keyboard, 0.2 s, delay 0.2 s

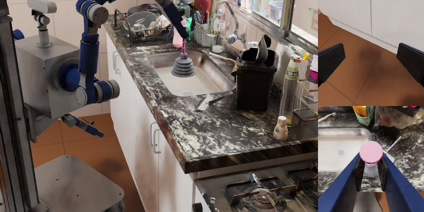R 101 616 1792, 51 85 15, 27 1 -96, 19. L -388 1484 2454, 50 68 53, 71 2 -70, 86. Base. Camera 903, 0 47 88, 100 0 0

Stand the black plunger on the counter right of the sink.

R> d17 f31 s89 e6 x19
